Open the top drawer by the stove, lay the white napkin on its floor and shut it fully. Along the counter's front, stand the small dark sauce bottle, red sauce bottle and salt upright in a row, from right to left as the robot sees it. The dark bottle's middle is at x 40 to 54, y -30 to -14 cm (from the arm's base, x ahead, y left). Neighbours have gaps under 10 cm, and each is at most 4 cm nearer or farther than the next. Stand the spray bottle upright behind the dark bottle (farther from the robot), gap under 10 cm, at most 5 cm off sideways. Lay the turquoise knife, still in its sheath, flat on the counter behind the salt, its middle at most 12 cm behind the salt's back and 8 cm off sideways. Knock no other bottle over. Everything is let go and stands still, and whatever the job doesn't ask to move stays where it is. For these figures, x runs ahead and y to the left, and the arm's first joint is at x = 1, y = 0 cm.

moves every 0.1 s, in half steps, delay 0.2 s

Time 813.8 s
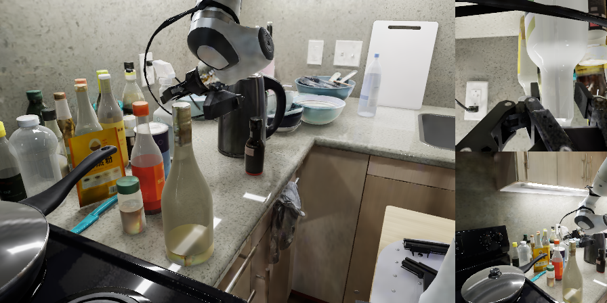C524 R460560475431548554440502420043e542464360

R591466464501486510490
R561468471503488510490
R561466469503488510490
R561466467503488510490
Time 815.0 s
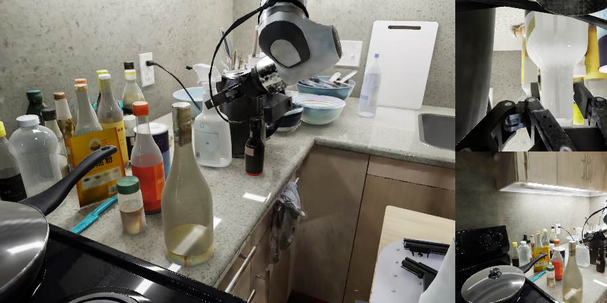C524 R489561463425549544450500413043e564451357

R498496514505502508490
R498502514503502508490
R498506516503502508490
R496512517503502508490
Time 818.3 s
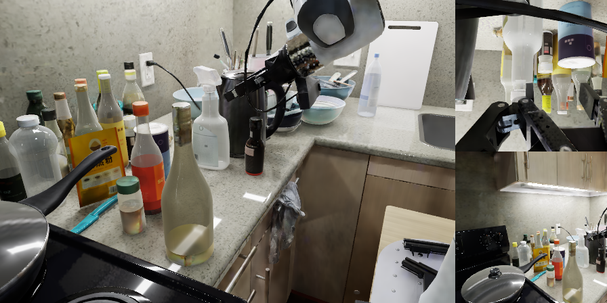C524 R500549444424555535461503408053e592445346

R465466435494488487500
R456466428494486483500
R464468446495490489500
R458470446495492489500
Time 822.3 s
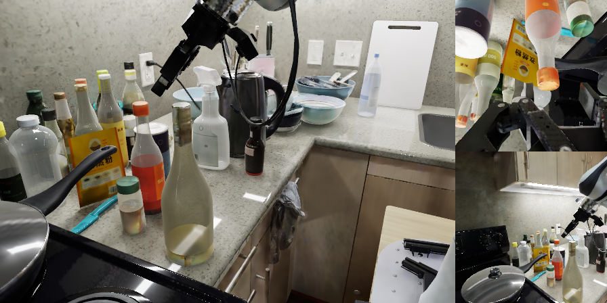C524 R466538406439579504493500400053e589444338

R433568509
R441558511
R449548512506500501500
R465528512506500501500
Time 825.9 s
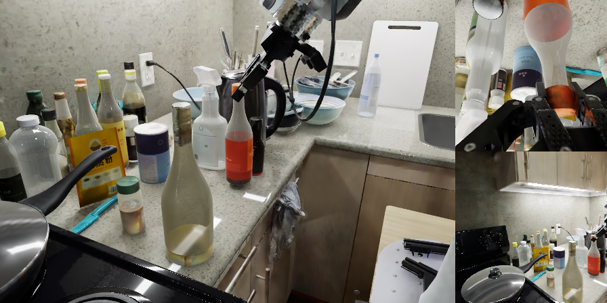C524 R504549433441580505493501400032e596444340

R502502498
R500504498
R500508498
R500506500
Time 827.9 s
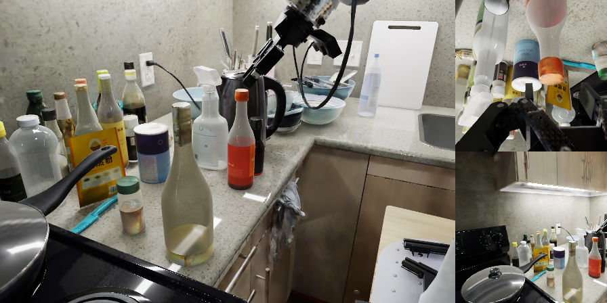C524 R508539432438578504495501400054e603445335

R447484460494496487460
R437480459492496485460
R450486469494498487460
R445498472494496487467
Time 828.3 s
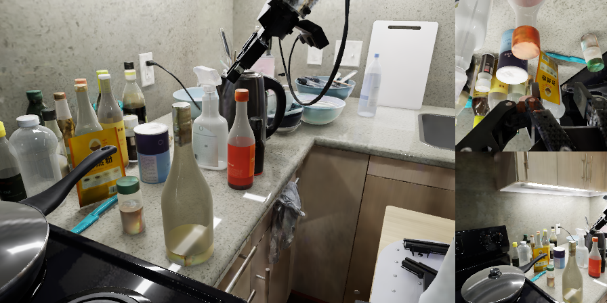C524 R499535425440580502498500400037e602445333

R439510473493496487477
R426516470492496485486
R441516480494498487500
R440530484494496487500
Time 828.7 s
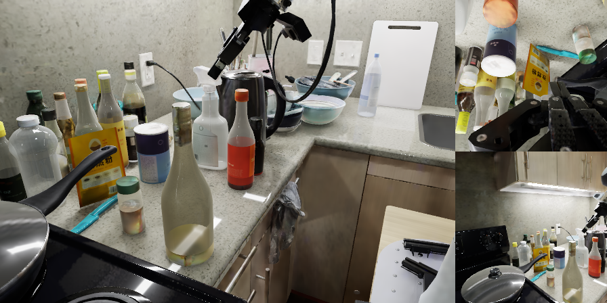C524 R490534419442581499501499400002e599444334

R440544488494496487500
R432554489494498487500
R445544494495500490500
R443552498495500492500
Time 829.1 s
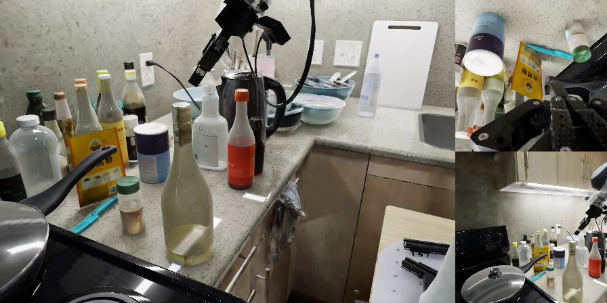C524 R481538415446584495505497400000e592444337

R442560500495500494500
R438570501495498494500
R450558501
R448564502
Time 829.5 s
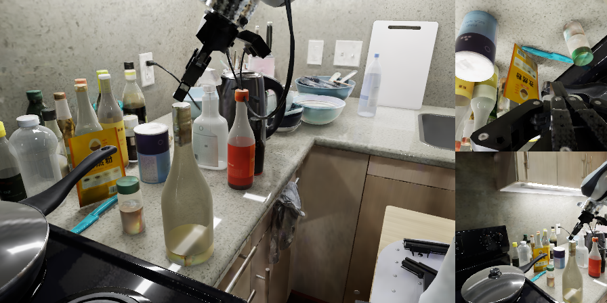C524 R473545413448585492506495400000e584444342

R444566502498498496500
R440574501498496496500
R450560501
R448566504498498498500
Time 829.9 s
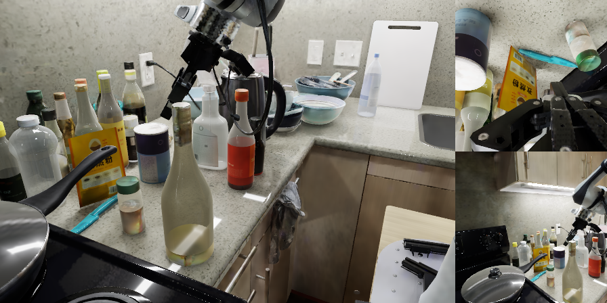C524 R466554412450586491507493400000e575446346

R448570504496498500500
R444576502496498502500
R444584502496498504500
R442590504496498504500
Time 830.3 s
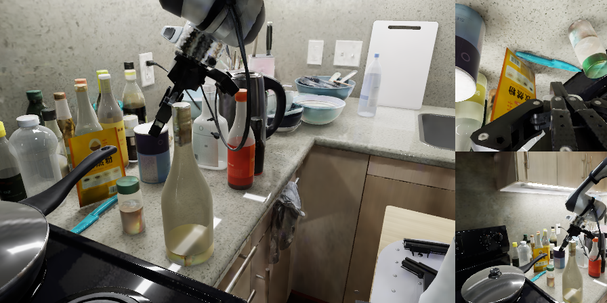C524 R459565411450586488509492401000e564449350

R446586504496498504500
R446588506495498507500
R446590506495500509500
R451584507495500511500
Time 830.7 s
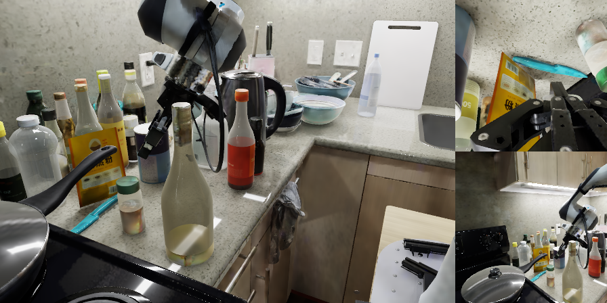C524 R453576410448584486510490401000e555454354

R449586510495502513500
R447586510494504515500
R453568511495504513500
R449552512494510515500
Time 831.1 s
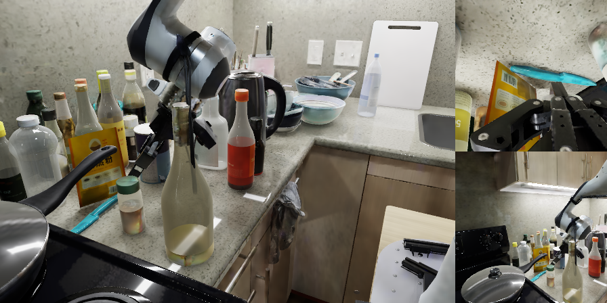C524 R447588409444581485511489401000e546460359

R443536510490516521500
R439520509489520525500
R443512508489522525500
R449508510490520521500
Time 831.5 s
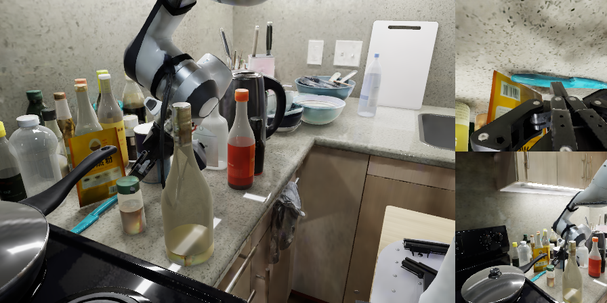C524 R440596408436576485507486401000e540467363

R457504509492518519500
R463504508494514515500
R469502507493512513500
R473502509493512513500
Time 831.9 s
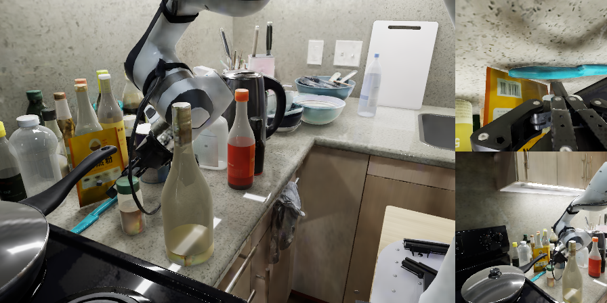C524 R433597408428568489499483402000e538470365

R479502508495510511500
R479502508495508511500
R477502507493508511500
R481500506495506511500
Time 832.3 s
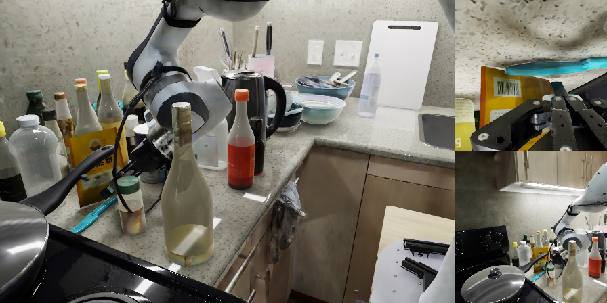C524 R430598408424564492494481402000e536472366

R485500506495504509500
R490500505495502507500
R490498505494500505500
R492496505496500504500
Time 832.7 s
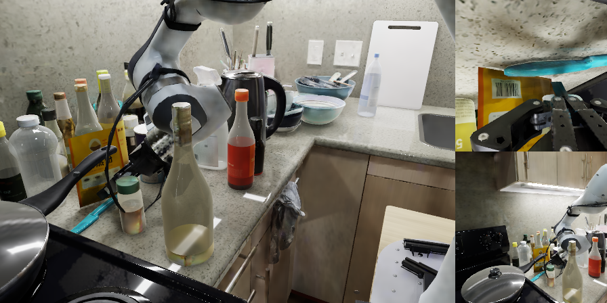C524 R429598408422563494492480402000e536472366

R492496505496500504500
R494498505
R496500504
hold
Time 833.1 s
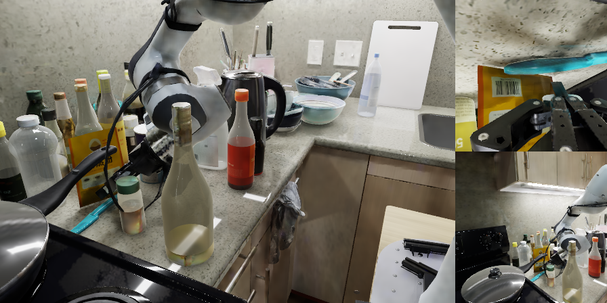C524 R428598409421561494492479403000e536473367

hold
R500502496
R500500496
hold
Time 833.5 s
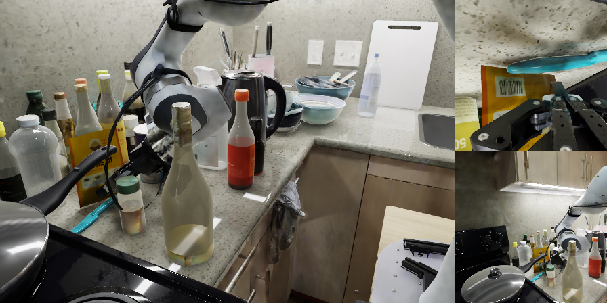C524 R427598409421560493492478403000e536473368

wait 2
R502508500
R502516500500498498500
R502524500500498496500
R500528500499498494500
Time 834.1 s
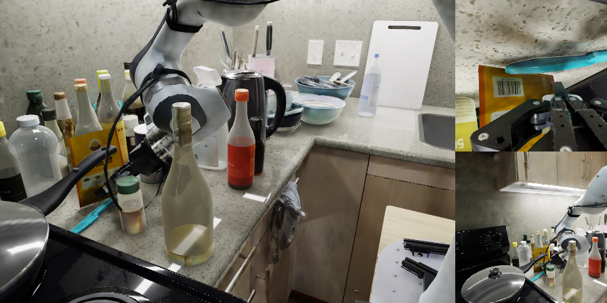C524 R427598409421561493492478403000e536474368

R498530500
R496530502499498494500
R502522502501496492500
R508516503503494490500
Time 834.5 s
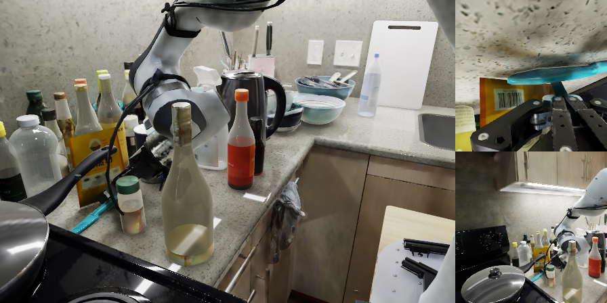C524 R428601409422562492494479403000e535475369

R521510504504490485500
R531506505506486479500
R541504508509482475500
R553504506511480471500
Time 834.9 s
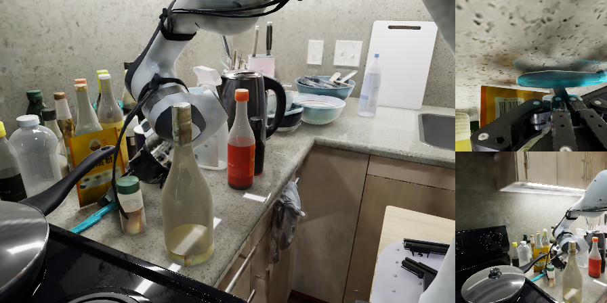C524 R428603408425565488499481402000e534476369

R561502503513480470500
R562502499511482471500
R560502495509486473500
R551502492506492479500
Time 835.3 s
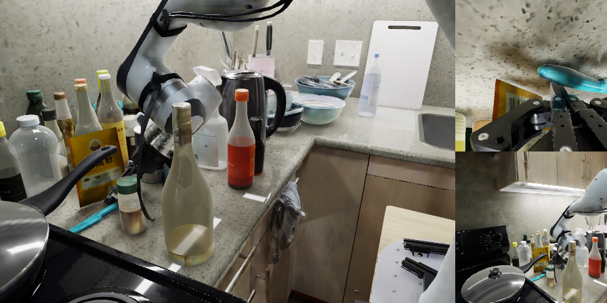C524 R432604410434573483511486401000e535475369

R547500491506492481500
R545500491504492483500
R547500491504492483500
R543500489502494486500
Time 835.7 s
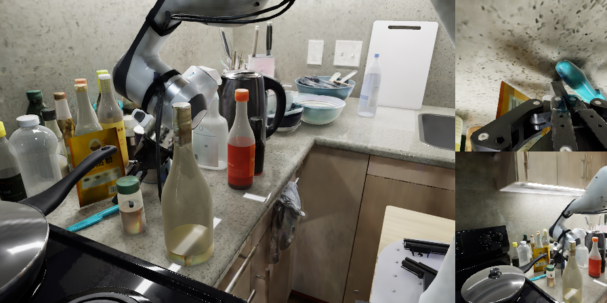C524 R436604410442579482517490402000e535474367

R541500489502496486500
R541500487500496486500
R537500488499498488500
R533500488497500490500
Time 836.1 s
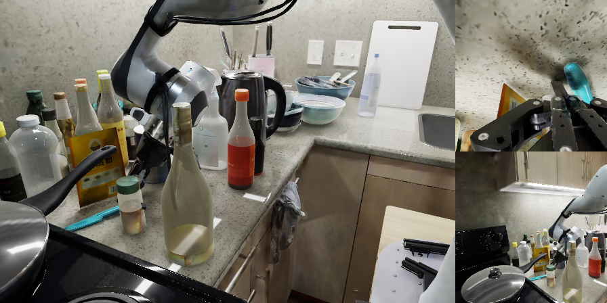C524 R439604411447583482522493403000e535473366

R529498487497502492500
R529498487497502492500
R527498487497502492500
R527498487497502494500
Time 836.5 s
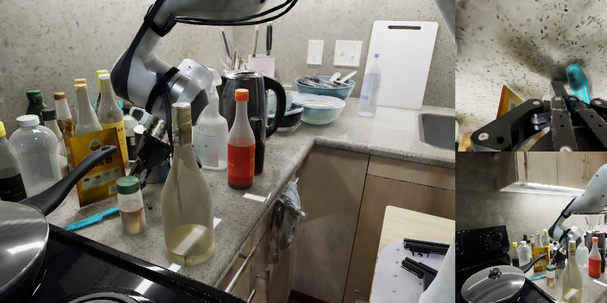C524 R440604411449584482523493403000e535472365

R523498487497502494500
R519498490
R513498493
R509498493
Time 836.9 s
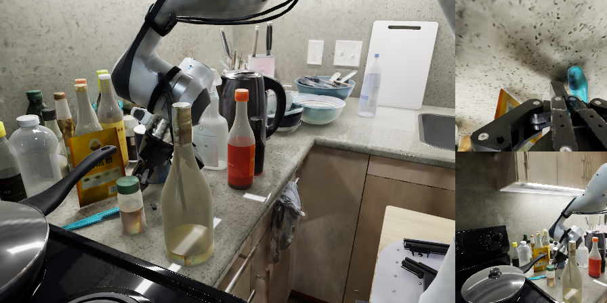C524 R442604410450585481523492403000e535471364

R507498493
R506498495
R504498496
hold
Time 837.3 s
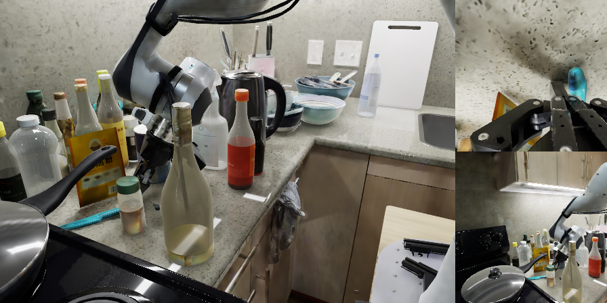C524 R443604410451585481522491403000e536471363

hold
hold
hold
hold
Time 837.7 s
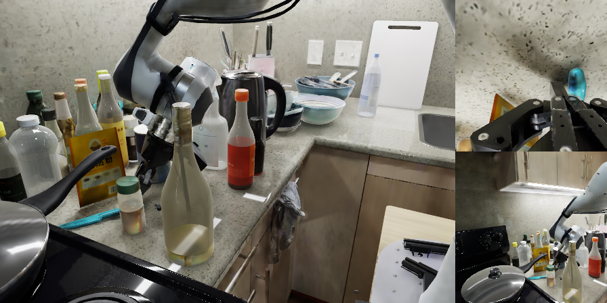C524 R443604409452585481522491403000e536470363

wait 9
R498498502
R500486504
R505474506
R515442510500508500500
R525414511500516498500
R535398506501530494500
R540390502501540492500
R544392499503546490500
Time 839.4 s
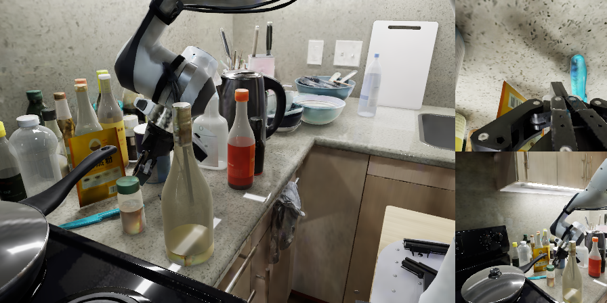C524 R445595412451586484515491402000e540466360

R546398497505548489500
R545406505505550489500
R544412513505552489500
R538424530505552489540
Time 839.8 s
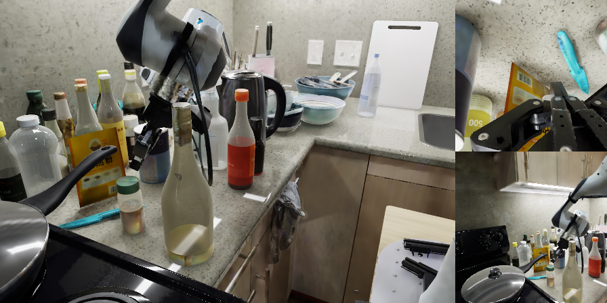C524 R449579413454589496492491401000e549457353

R533432543505552489540
R524446558505552491540
R518454570505552491540
R511464579505550491540
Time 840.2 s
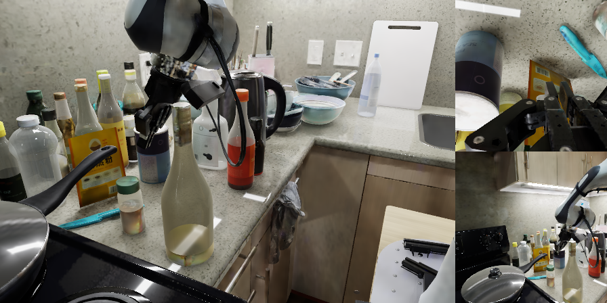C524 R454570417461592507468494405016e555452348

R503470580505544493540
R495478565505534493540
R486490560504524496540
R482500554504516496531
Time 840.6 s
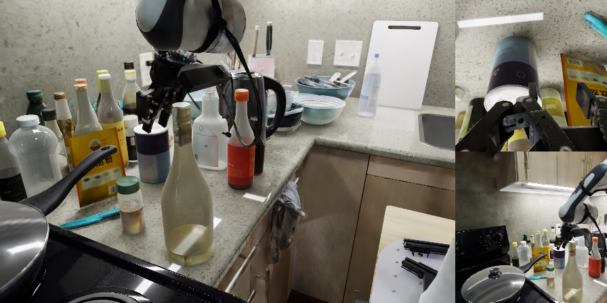C524 R459564428468593518446497416052e557452348

R480506553504510496522
R479506549504508496513
R479506543504506496500
R478504535504504498500
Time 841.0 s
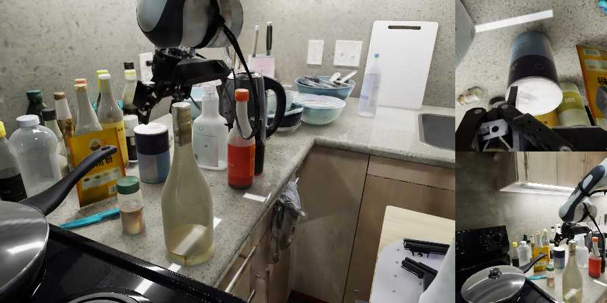C524 R459563434471593521438498422085e554453348

R479504530e473516515
R479506530e476516517
R481508532
R482508534
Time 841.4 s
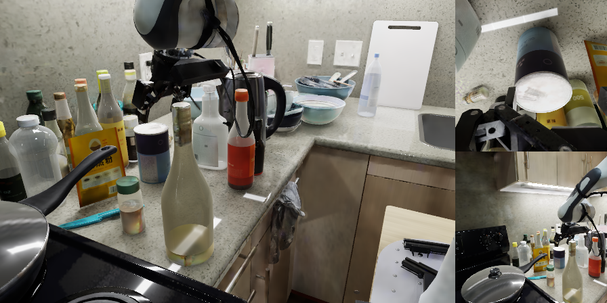C524 R459564437472593522436499423087e552454349

R481508526
R478506521
R477506515
R479504512
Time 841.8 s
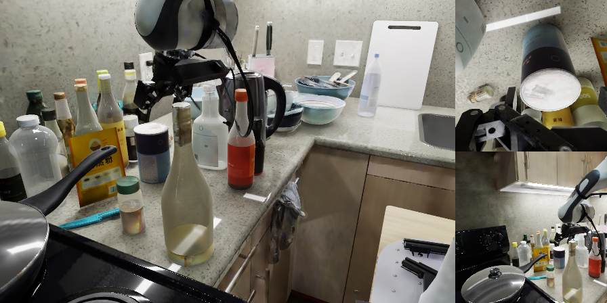C524 R459564440473593523435500424087e551455350

R481504512
R481504512
R483504510
R489504507
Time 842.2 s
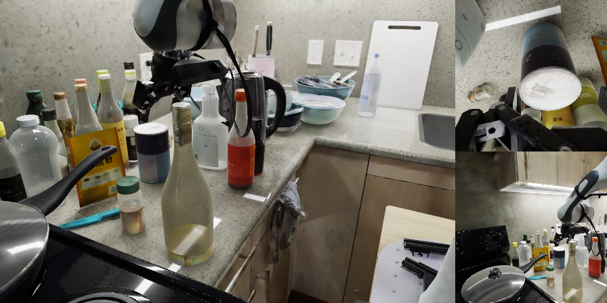C524 R458564440473593523435500424087e550455350

R492502505
hold
hold
R502498496
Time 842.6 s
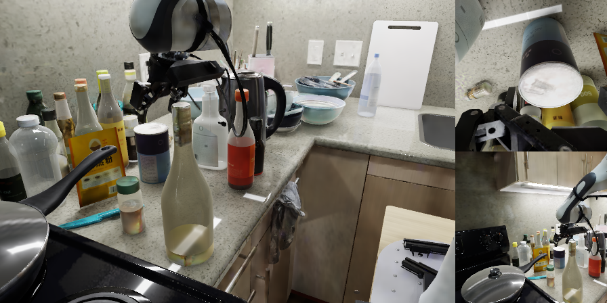C524 R456565442473593524436501423087e549456351

R502498496
R502498496
R502498496
R502498496
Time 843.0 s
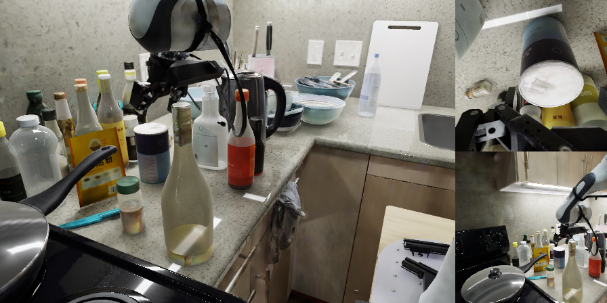C524 R456565442473593523436501423087e548457351

R502498496
R502498496
R502498496
R502498496
R502498496
R502498496
R502498496
R502498496
R502498496
R504510496
R504524496
R504534496
R500540502
R497542510
